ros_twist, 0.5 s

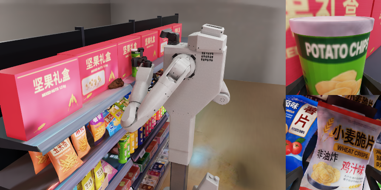R 364 -243 467, 93 2 -36, 13 -95 28, 89. L 394 -43 738, 71 -71 0, -71 -71 -1, 68. Camera -360 1677 1139, 35 -87 -34, -93 -38 0

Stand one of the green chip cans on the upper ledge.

right_twist: {linear: {x: 0.000, y: 0.000, z: 0.000}, angular: {x: 0.00, y: 0.00, z: 0.00}}
right_gripper: {position: 0.089}
left_twist: {linear: {x: -0.002, y: -0.001, z: 0.002}, angular: {x: -0.02, y: 0.00, z: 0.01}}
left_gripper: {position: 0.090}
